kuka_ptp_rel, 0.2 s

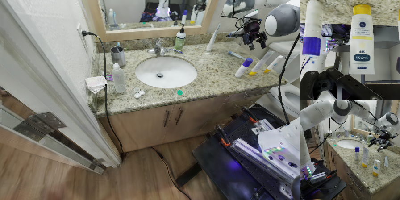R joints -15 62 -33 -52 0 54 146, 402 -352 138, -83 22 -51, -26 -97 0, 87. Camera 148 584 495, 53 -34 -78, -51 -86 3

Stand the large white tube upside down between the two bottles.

END
